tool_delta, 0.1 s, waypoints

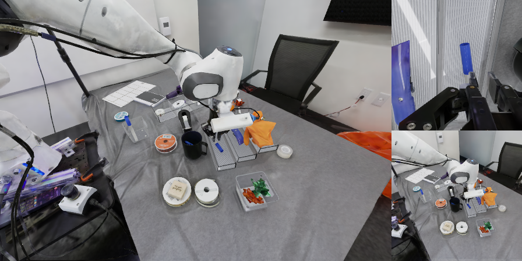R 60 463 455, -6 100 6, -97 -5 -23, 20. Camera 536, -4 67 74, 100 6 0

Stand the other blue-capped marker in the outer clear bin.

R500492514505499495499
